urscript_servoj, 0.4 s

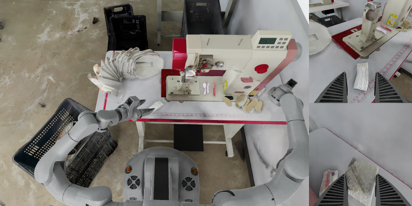R joints 43 -72 -113 -68 135 -34 -54, 649 -681 78, 47 -47 -75, -73 -68 -3, 68. L joints 25 70 26 -129 -101 63 14, 553 85 91, 57 -55 -62, -70 -72 0, 67. Camera 1 11 1124, 48 3 -88, 3 -100 -2
servoj([0.7517, -1.2635, -1.9704, -1.1942, 2.3604, -0.6013, -0.9427]) # right
rq_move(110) # right
servoj([0.4295, 1.2141, 0.4556, -2.2469, -1.7656, 1.0967, 0.2462]) # left
rq_move(113) # left

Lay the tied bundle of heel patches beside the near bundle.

servoj([0.9201, -1.3325, -1.9661, -1.2052, 1.9912, -1.1393, -0.5193]) # right
rq_move(122) # right
servoj([0.4247, 1.2159, 0.4624, -2.2466, -1.7654, 1.0935, 0.2415]) # left
rq_move(112) # left
